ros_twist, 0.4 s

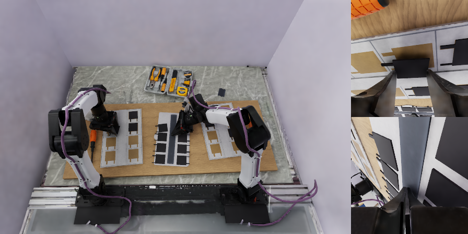R 292 -7 32, 3 74 -67, -2 -67 -74, 0. L 313 283 39, -8 0 -100, 99 -10 -8, 43. Camera -164 10 964, 50 -2 -86, -1 -100 2

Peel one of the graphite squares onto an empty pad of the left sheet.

right_twist: {linear: {x: 0.000, y: 0.000, z: 0.000}, angular: {x: 0.00, y: 0.00, z: 0.00}}
right_gripper: {position: 0.000}
left_twist: {linear: {x: -0.005, y: 0.006, z: -0.022}, angular: {x: 0.00, y: 0.02, z: 0.29}}
left_gripper: {position: 0.033}
